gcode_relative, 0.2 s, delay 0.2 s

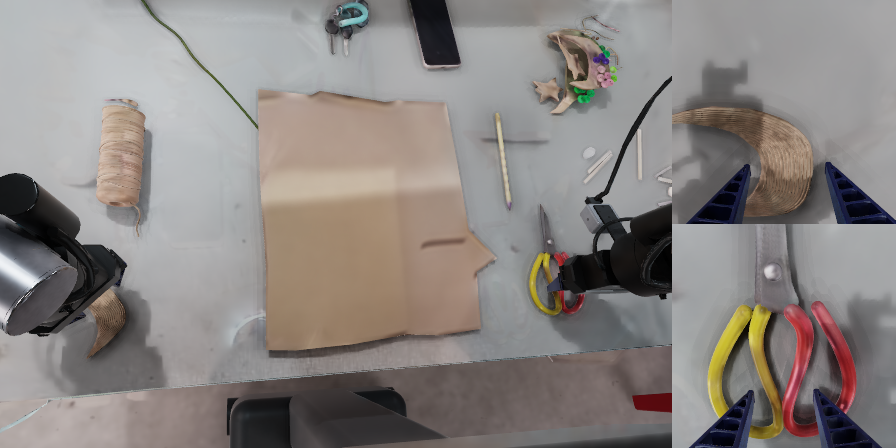R 215 -334 20, 0 -1 -100, 0 -100 1, 43. L 216 392 16, 0 0 -100, 70 -71 0, 56. Camera 154 199 700, 23 -20 -95, -4 -98 20

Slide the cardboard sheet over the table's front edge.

T1 G91 G1 X-0.1 Y-0.3 Z33.3 A0.0 B-0.1 C0.1 S47.1
T2 G91 G1 X1.1 Y0.2 Z30.9 A0.1 B-0.1 C-0.1 S56.1
